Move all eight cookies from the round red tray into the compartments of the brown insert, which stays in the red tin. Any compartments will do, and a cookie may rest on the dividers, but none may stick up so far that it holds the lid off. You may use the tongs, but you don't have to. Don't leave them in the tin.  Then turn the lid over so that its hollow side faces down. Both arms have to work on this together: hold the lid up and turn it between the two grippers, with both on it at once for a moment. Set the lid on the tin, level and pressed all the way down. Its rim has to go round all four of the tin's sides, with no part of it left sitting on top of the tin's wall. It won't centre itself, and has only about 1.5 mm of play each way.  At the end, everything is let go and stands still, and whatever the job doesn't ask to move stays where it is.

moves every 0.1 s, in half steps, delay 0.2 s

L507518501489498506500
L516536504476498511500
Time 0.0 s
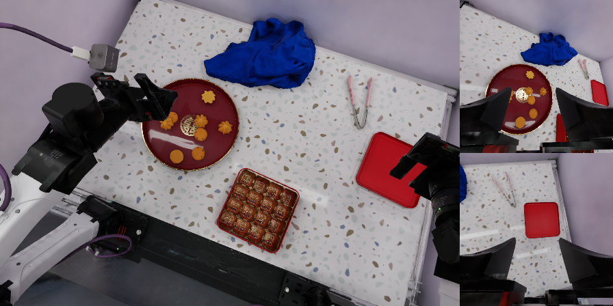C578 R602629271546563563586485452089 L458634313540536584588458476089

L527564506457496520492
L533578509446492526492
L534586507437490529489
L528596502435488532494
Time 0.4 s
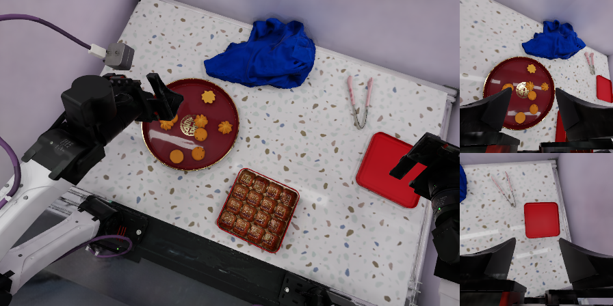C578 R602629271546563563586485452089 L461641314538550578590461481085

L524598498432486535491
L522598493432486535494
L524596489431488537491
L522596485431488537494
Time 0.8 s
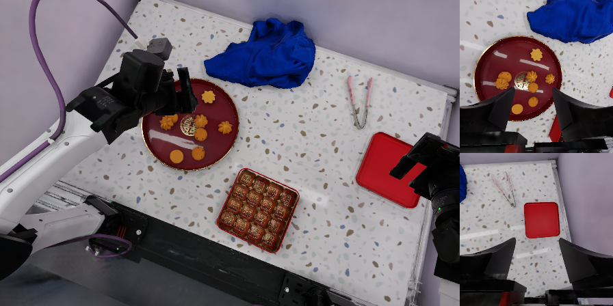C578 R602629271546563563586485452089 L468656316526578557596472494074

L518594481431488537491
L515592475429490535494
L506586470449492526500
L496580466467496515500
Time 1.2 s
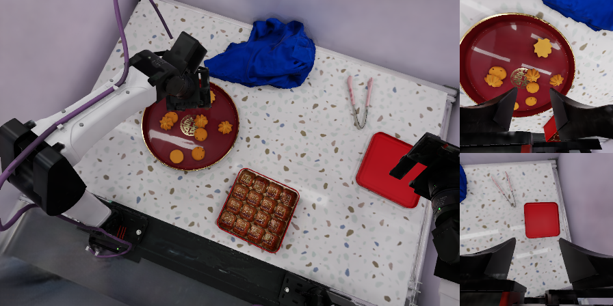C578 R602629271546563563586485452089 L474671318509595530599489506064

L489562462481498509500
L493550475490498505500
L501540487
L502536491
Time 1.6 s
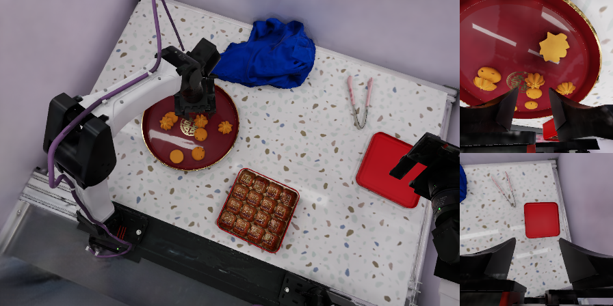C578 R602629271546563563586485452089 L474683316500599513600499509062

L501526490
L501516490
L501512490
L500512489
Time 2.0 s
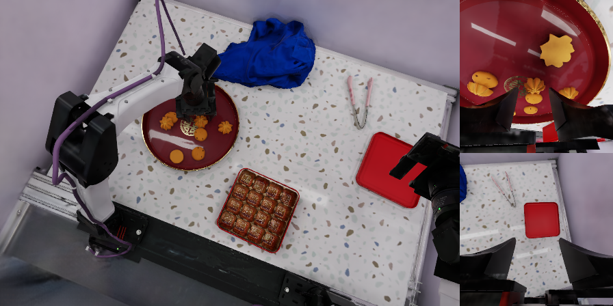C578 R602629271546563563586485452089 L474686316500599514600498509062

L498512487
L498512487
L497510489
L497508489
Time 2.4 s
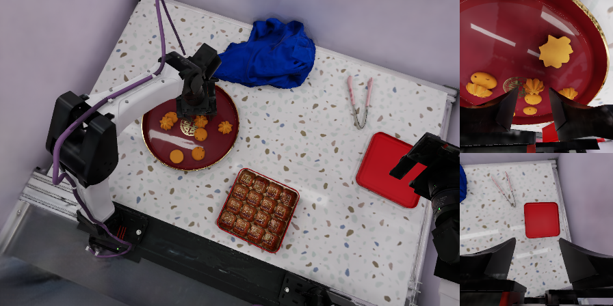C578 R602629271546563563586485452089 L475687316501599514600498510062

L495502493
L497500494
L497498497
hold
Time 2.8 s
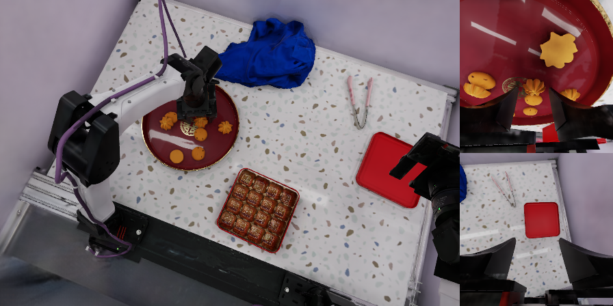C578 R602629271546563563586485452089 L474688315500599513600499510062

hold
hold
hold
hold
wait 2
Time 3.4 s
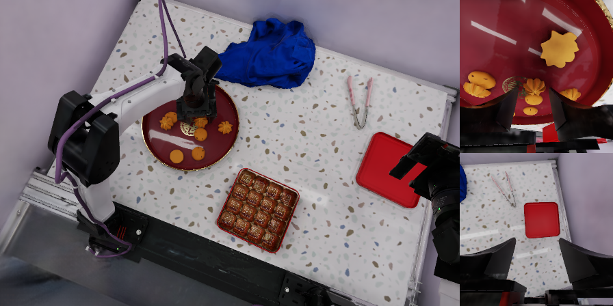C578 R602629271546563563586485452089 L474688314499599512600499510062

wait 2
L501502501501500499493
L501506501501500499493
L501504501501500499460
L502504504501500499460
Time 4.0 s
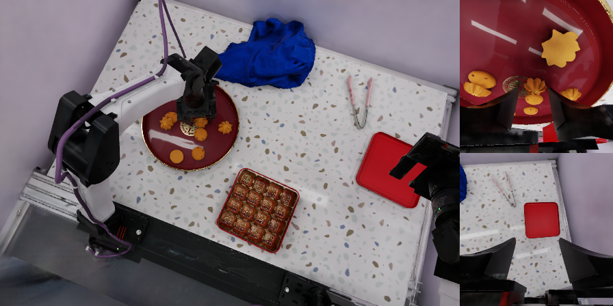C578 R602629271546563563586485452089 L474688314499599511600500510058

L503502506501500499460
L503502506501500499460
L503502506501502499460
L503502506501502499460
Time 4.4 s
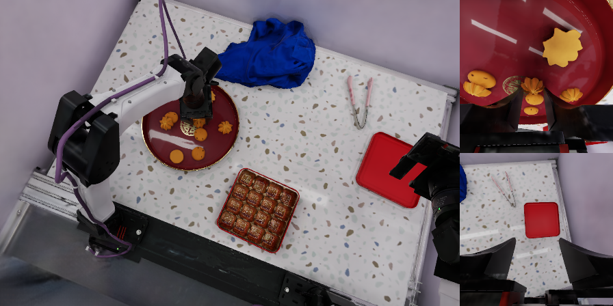C578 R602629271546563563586485452089 L474688313499599511600500510041

L504480504
L506458503
L518424484501508499490
L530392465503514497490
L546374436503520497490
L555360417504526498490
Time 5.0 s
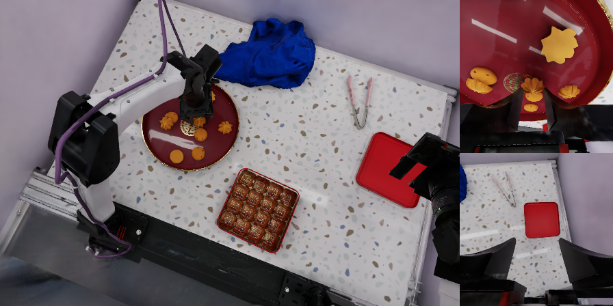C578 R602629271546563563586485452089 L475685313499599510600500509041

L561370401504528496490
L562392391503526497490
L560430382501524499490
L565452377500522500490
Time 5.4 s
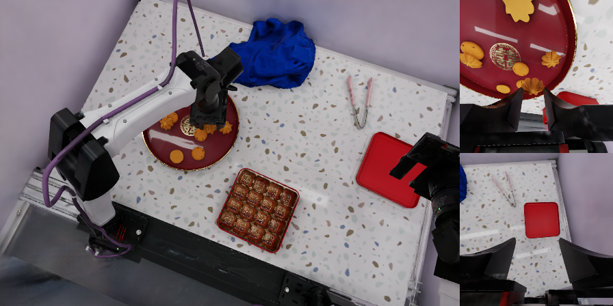C578 R602629271546563563586485452089 L485670302502599511600499493041

L569464381501520499490
L573466385504518496490
L576466391505518494490
L576472391504516496490
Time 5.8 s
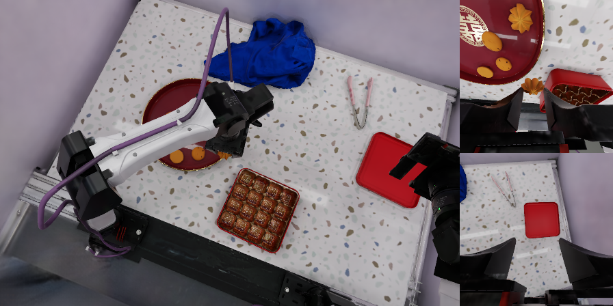C578 R602629271546563563586485452089 L497667282502600509597500477041

L574484397504516498490
L568502403501516501490
L551526424502512504490
L537540445503508503490
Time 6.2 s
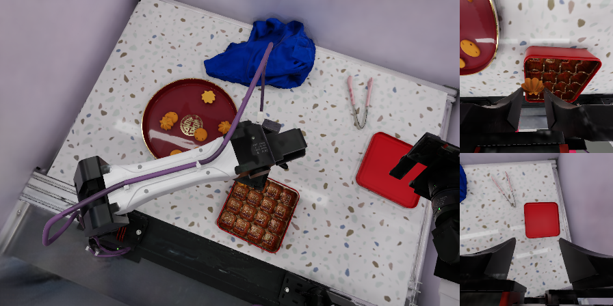C578 R602629271546563563586485452089 L508663266507599510594497466041

L520544475
L513544495
L507536507504496498490
L509528511506496497490
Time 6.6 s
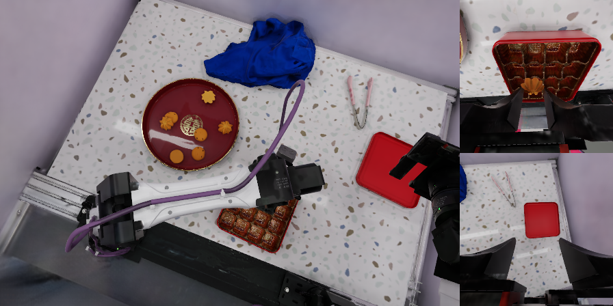C578 R602629271546563563586485452089 L515668253505600508591499458041

L510516512506496497490
L507510510506496497490
L505506510504496498490
L502506510
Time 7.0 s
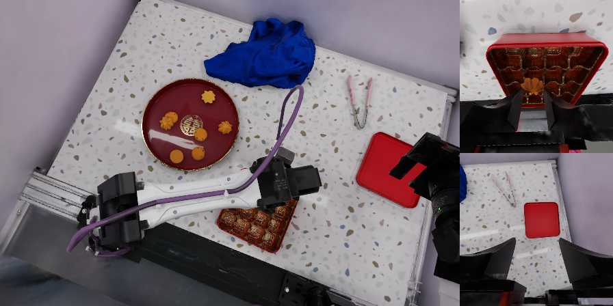C578 R602629271546563563586485452089 L515673253505600508591499458041

L502506510
L502506510
L500504508
L499504507
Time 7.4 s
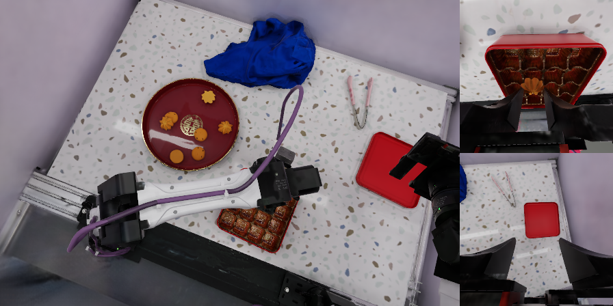C578 R602629271546563563586485452089 L516673253506599509591498459041

L499504507
L499502504
hold
hold
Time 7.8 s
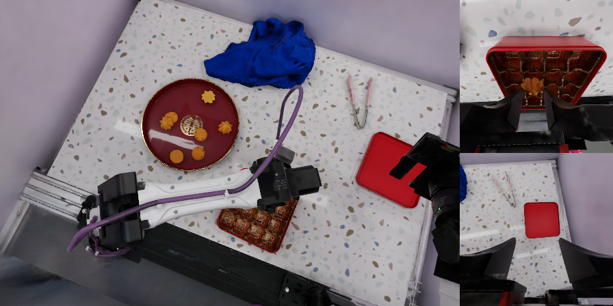C578 R602629271546563563586485452089 L516674254506599510591499459041

hold
L499510504
L499520504
L499520504500500500514
L502512504501500499508
L506502503500502497508
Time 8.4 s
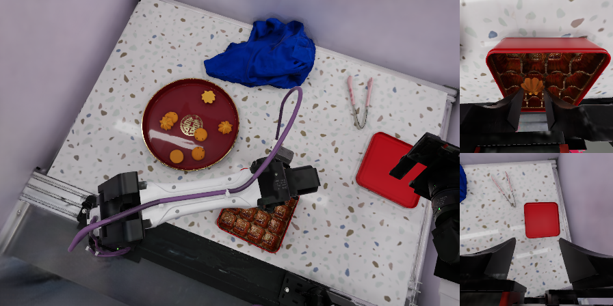C578 R602629271546563563586485452089 L515676254505599510592500460041

L504498501
hold
hold
hold
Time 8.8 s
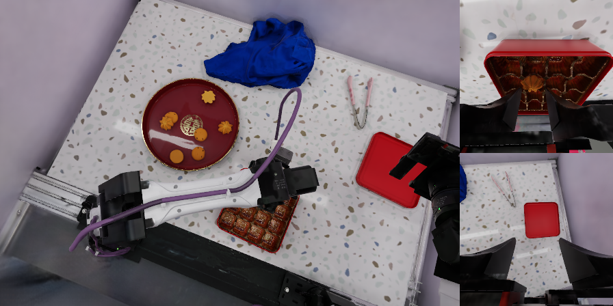C578 R602629271546563563586485452089 L516677254505599511592499460049

L500476500
L500454500
L481424515500500500500
L462400530
L420418554499498501500
L391428571500496500500
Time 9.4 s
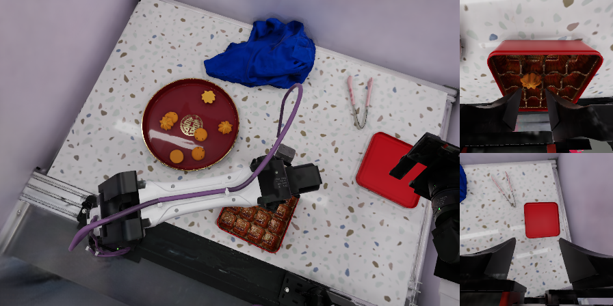C578 R602629271546563563586485452089 L516673255506599511592499460049

L376440581500498497506
L376456581501500496506
L387478578501502496507
L394496573501504496500
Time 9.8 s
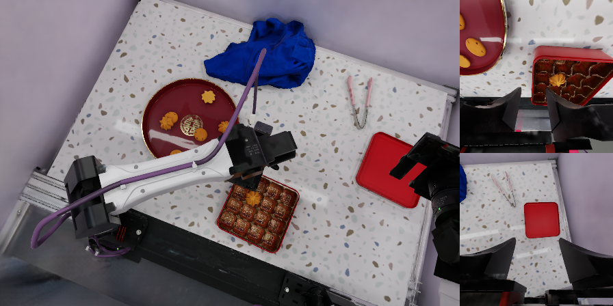C578 R602629271546563563586485452089 L500666268503599511594501466052

L415514566501506493505
L432526559501508490500
L450540552502508489500
L459550547504508487500
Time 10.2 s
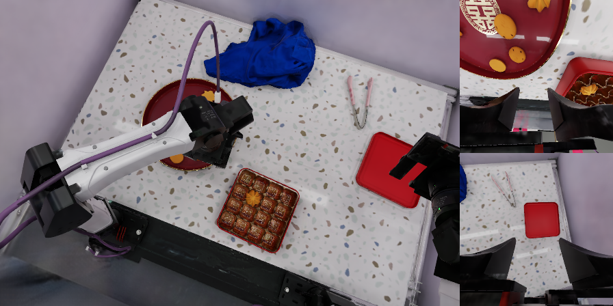C578 R602629271546563563586485452089 L481669280498600510596504471058

L482556535505508486500
L500556524506510484500
L518548516506510484500
L525542512506508484500
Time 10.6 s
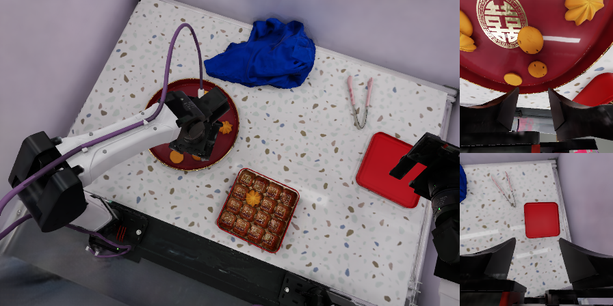C578 R602629271546563563586485452089 L471680286497600508596505472059

L523530510505506488500
L519524506502504491500
L516514504501504493500
L513508501500504494500
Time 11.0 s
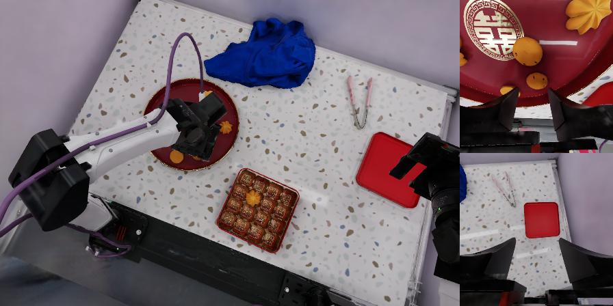C578 R602629271546563563586485452089 L472686287502599511595502470059

L510504498498504496500
L508502497498504496500
L507502495497504497500
L507502495497504497500
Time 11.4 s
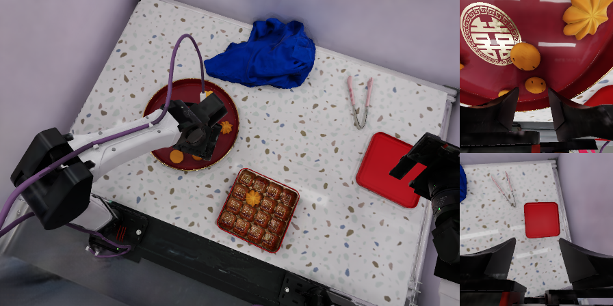C578 R602629271546563563586485452089 L473687288503599512595501470059

L505500494
L506500497
L504500498
hold
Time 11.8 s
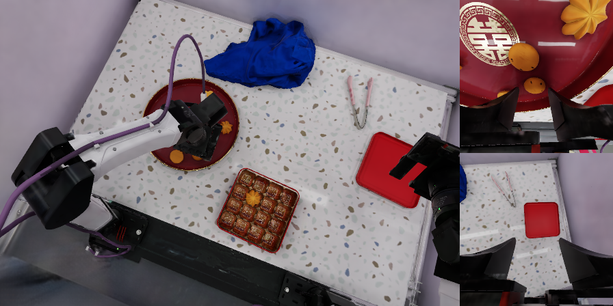C578 R602629271546563563586485452089 L473688288504599511595500469059

hold
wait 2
L501502501500500500495
L503504503500500500495
L503504503500500500460
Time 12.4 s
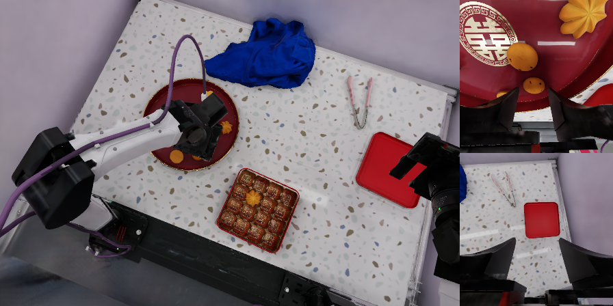C578 R602629271546563563586485452089 L473688288504599511595499468059

L503502503500500500460
L503498503501500499460
L503498503501500499460
L503498503501500499460
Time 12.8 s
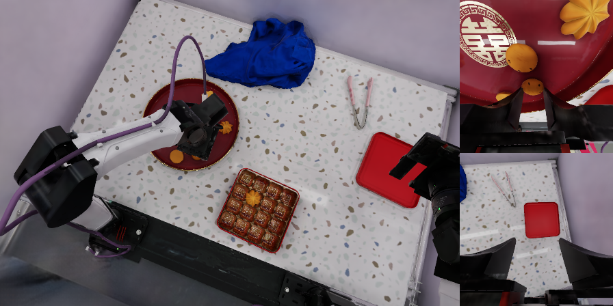C578 R602629271546563563586485452089 L473689288504599510595500468040

L503498503501500499460
L503476503
L504454501
L524418489
L543386477501504499490
L563368458
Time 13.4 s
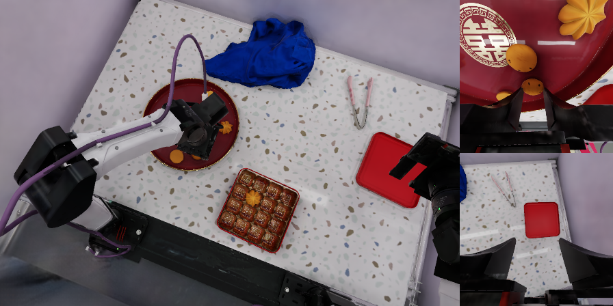C578 R602629271546563563586485452089 L474687288504599510595499468040

L574368438499504501490
L582394423496502504490
L583426419495498509490
L587470415492496514490
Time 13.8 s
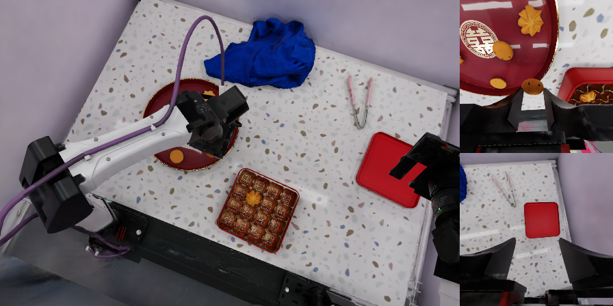C578 R602629271546563563586485452089 L488669285510599513592495462040

L589496416492494517490
L588506423495494514490
L588504431499492510490
L567518448500492508490
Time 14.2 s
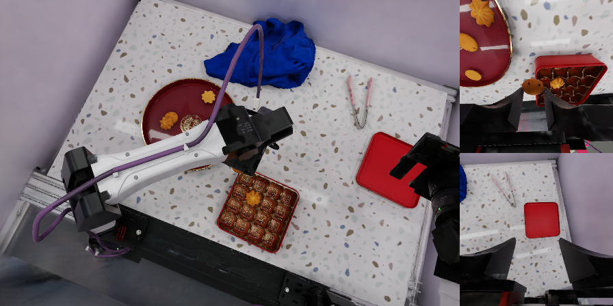C578 R602629271546563563586485452089 L507664273510599510591495458040

L551532460502492510490
L518544478502492510490
L500546492503492508490
L493532502504492504490
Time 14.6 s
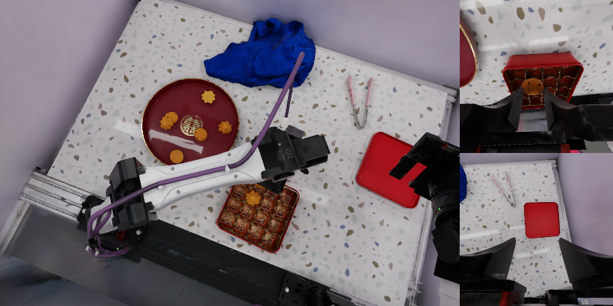C578 R602629271546563563586485452089 L520668264509599509590495457040

L494522503506494503490
L500506506506494500490
L500500506507494498490
L496498504506494500490
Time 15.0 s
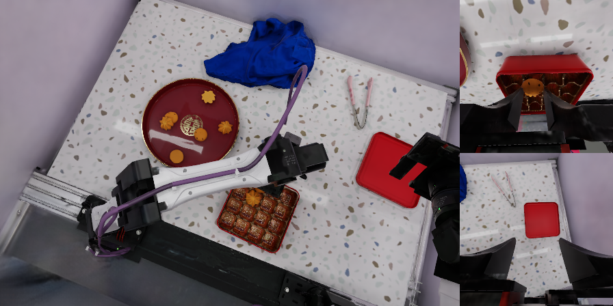C578 R602629271546563563586485452089 L520674263506600508591498458040

L493498505506494503490
L493494505506494503490
L493494505506496503490
L494494503504496501490
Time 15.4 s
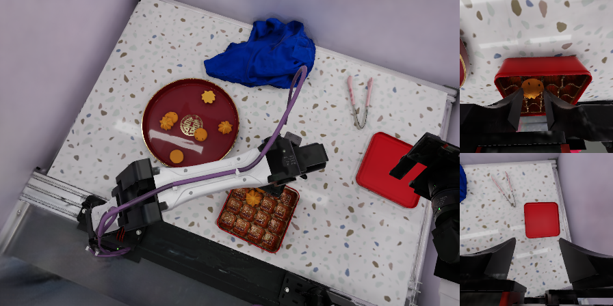C578 R602629271546563563586485452089 L521675263507599508591498458040

L493494502
L494494500
L494492500
L496492499
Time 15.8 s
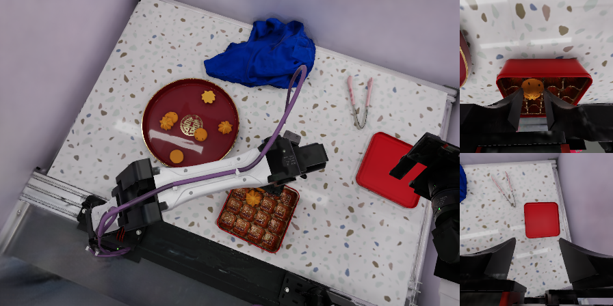C578 R602629271546563563586485452089 L520675264506599510592499460040

L496490499
L497492497
L499490499
L499490499
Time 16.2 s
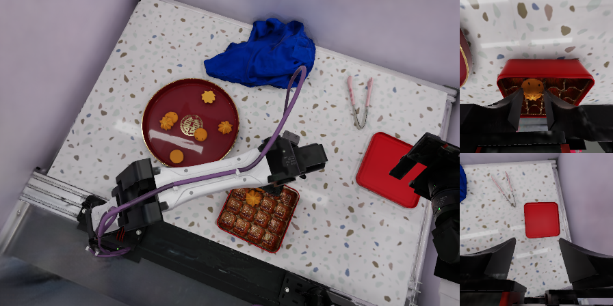C578 R602629271546563563586485452089 L520675264505599511592500460040

L500492500
L500494500
hold
hold
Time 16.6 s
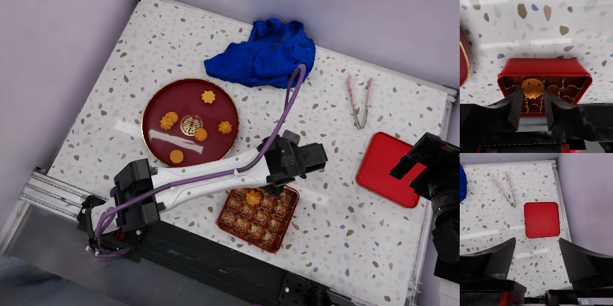C578 R602629271546563563586485452089 L520674264506599511592499460040

hold
L501508499
L500516497
L500516497500500500514
L501512499500500500508
L510502501501500496508
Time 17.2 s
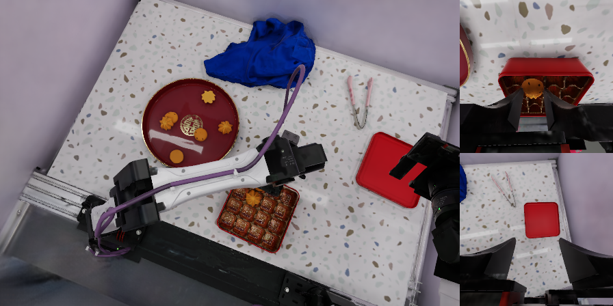C578 R602629271546563563586485452089 L519675264504599510592500460040

L511500502
L513500504
L513500504
L511500502
